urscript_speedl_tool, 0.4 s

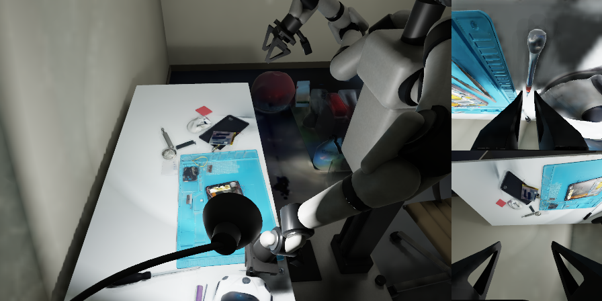R 135 409 929, -58 81 -1, 1 0 -100, 89. L 63 748 367, -34 94 -2, 7 0 -100, 20. Camera 762, 0 67 74, 100 0 0

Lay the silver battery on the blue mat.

speedl(in_tool([0.000, 0.000, 0.000, 0.00, 0.00, 0.00]), a=5) # right
rq_move(2) # right
speedl(in_tool([-0.008, -0.001, -0.045, 0.00, 0.00, 0.00]), a=5) # left
rq_move(198) # left
